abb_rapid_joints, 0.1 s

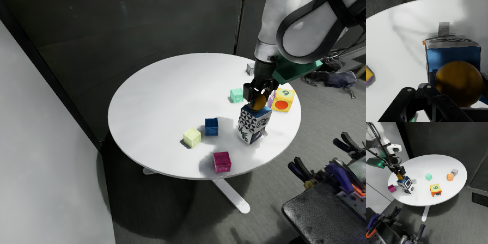R joints 10 15 6 -138 -3 152 18, 477 146 187, 0 0 -100, -3 100 0, 56. Camera 139 553 602, 66 -24 -71, -42 -90 -8
MoveAbsJ [10.4,15.0,6.3,-137.8,-3.2,152.4,17.6], vmax, fine, tool0;
g_MoveTo 56.1;

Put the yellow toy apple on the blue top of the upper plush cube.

MoveAbsJ [10.2,14.1,6.4,-138.3,-3.1,152.1,17.4], vmax, fine, tool0;
g_MoveTo 15.7;
